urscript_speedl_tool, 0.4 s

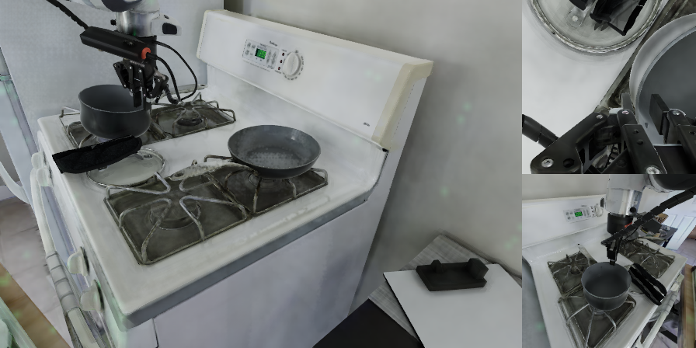R -273 304 758, -11 99 8, -93 -13 35, 24. Camera 420, 3 55 84, 100 -6 0

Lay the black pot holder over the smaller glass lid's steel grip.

speedl(in_tool([-0.033, 0.106, -0.069, 0.03, 0.03, -0.22]), a=5)
rq_move(168)
